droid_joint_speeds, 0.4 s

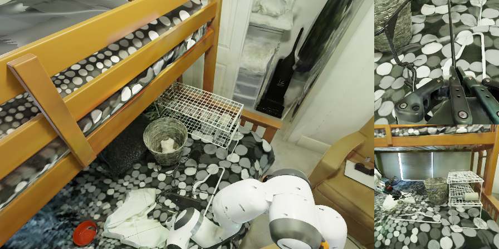R joints 24 15 32 -138 -83 114 -28, 422 284 183, 75 -41 -52, -51 -86 -6, 6. Camera 21 418 1213, 65 -19 -74, -28 -96 0

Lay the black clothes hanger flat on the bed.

[0.00, 0.40, -0.06, 0.39, 0.10, -0.02, -0.07, 1.00]
